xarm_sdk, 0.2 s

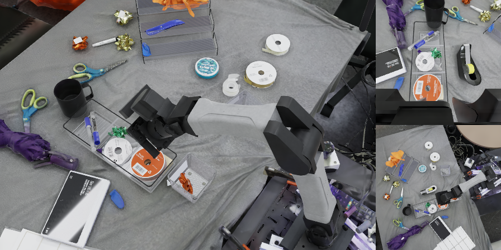R 464 55 134, 55 -8 -83, -3 -100 7, 60. Camera 55 479 1151, 32 -43 -85, -80 -59 0
arm.set_servo_cartesian([463.9, 54.6, 134.3, 175.1, -33.3, 0.7])
arm.set_gripper_position(693)

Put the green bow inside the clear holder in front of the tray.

arm.set_servo_cartesian([500.8, 56.8, 135.1, 179.1, -36.9, 0.1])
arm.set_gripper_position(686)
